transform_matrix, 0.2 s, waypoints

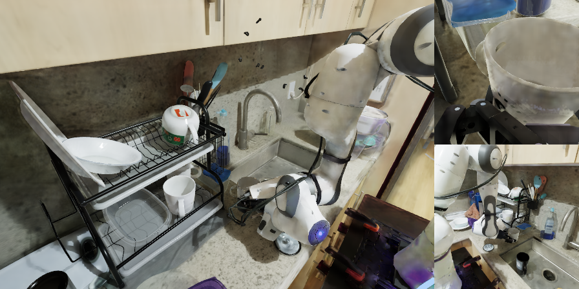R 531 70 30, 82 -35 -45, -40 -92 -2, 82. Camera 221 597 638, 57 -64 -52, -75 -66 -1
matrix: 0.404 -0.397 0.824 0.531 -0.192 -0.918 -0.348 0.070 0.894 -0.018 -0.447 0.030; gripper: 0.082

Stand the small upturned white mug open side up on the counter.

matrix: 0.398 -0.390 0.831 0.538 -0.168 -0.921 -0.352 0.072 0.902 0.000 -0.432 0.021; gripper: 0.041
